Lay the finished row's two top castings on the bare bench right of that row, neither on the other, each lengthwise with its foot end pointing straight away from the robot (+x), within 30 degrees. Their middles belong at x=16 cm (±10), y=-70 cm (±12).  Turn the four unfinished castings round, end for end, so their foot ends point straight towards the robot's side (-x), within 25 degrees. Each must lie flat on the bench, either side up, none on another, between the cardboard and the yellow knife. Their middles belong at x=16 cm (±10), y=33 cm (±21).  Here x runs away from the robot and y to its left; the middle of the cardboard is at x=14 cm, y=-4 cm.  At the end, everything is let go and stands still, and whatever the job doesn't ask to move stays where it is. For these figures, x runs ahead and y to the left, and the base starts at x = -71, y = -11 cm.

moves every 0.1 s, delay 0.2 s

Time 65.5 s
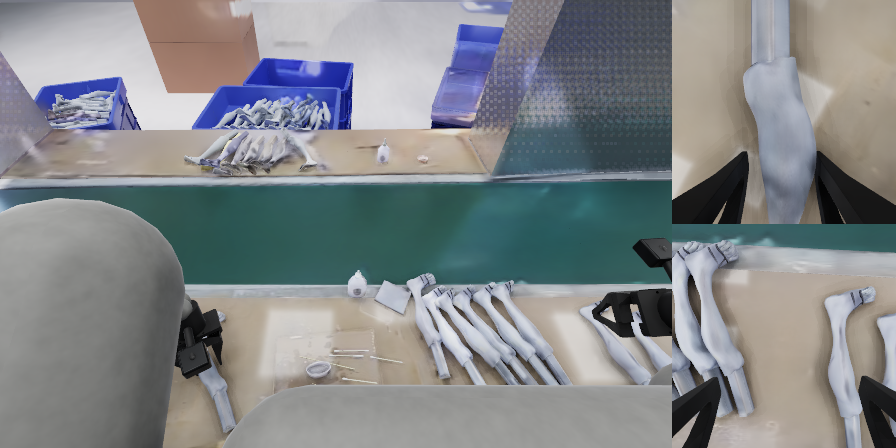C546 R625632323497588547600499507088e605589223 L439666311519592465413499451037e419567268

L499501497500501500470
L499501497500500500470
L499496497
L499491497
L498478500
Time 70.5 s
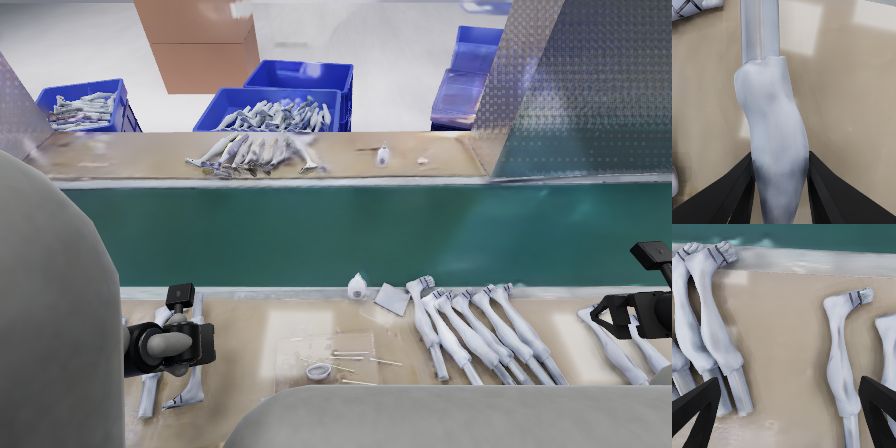C546 R624633326497588547600499509088e607588226 L433663319492591540598499521032e425538277

L502507504
L504503503501501500524
L502501503501501500524
L501500501501501500522
L501500501501501500505
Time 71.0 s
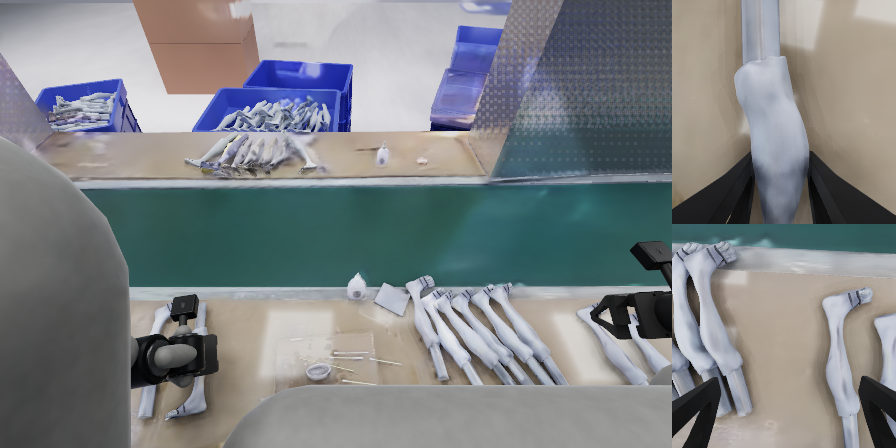C546 R624633326497588547600499509088e607588226 L433668318492592539598500521041e426543278

hold
hold
hold
hold
hold
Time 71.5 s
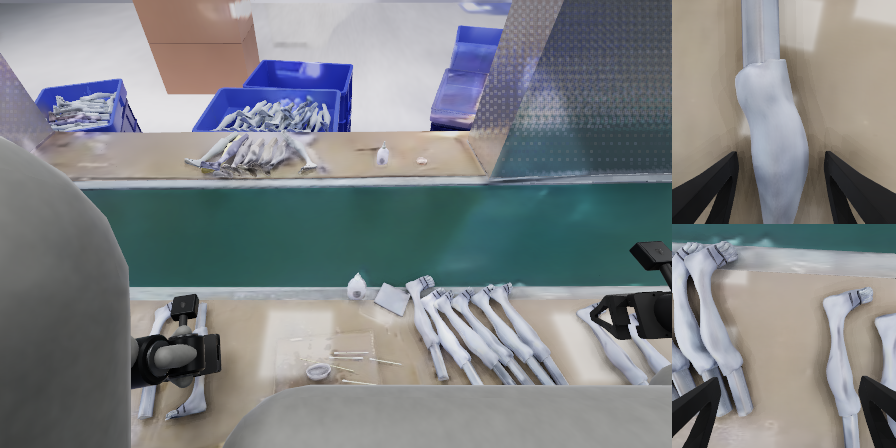C546 R624633326497588547600499509088e606588226 L433668318492591540598500521054e426543278

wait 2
L500496500
L500494500
L499485501
L498478501
L495469502
L493465501
L483470500497499501500
